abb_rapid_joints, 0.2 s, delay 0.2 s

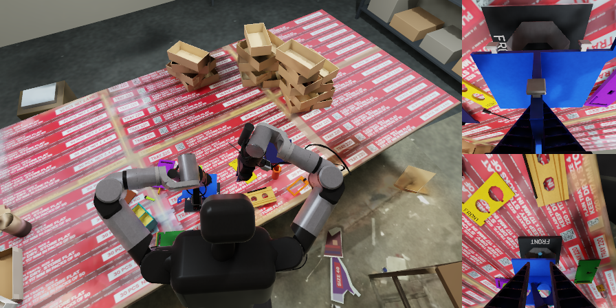R joints -108 -66 65 -99 -118 88 67, 352 -76 194, 1 21 -98, -100 4 0, 30. L joints -119 67 -86 -120 -85 -74 8, 378 98 128, 30 -2 -95, 5 100 -1, 8. Camera -200 -37 1220, 55 -1 -83, -6 -100 -3
T_ROB_R: MoveAbsJ [-108.4,-66.1,64.6,-98.5,-118.2,87.9,66.5], vmax, fine, tool0;
T_ROB_R: g_MoveTo 30.1;
T_ROB_L: MoveAbsJ [-119.3,66.6,-86.2,-120.5,-84.5,-74.3,8.4], vmax, fine, tool0;
T_ROB_L: g_MoveTo 7.9;

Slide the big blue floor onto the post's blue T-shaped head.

T_ROB_R: g_MoveTo 30.3;
T_ROB_L: MoveAbsJ [-119.7,67.1,-86.0,-122.4,-84.2,-74.6,6.9], vmax, fine, tool0;
T_ROB_L: g_MoveTo 0.0;
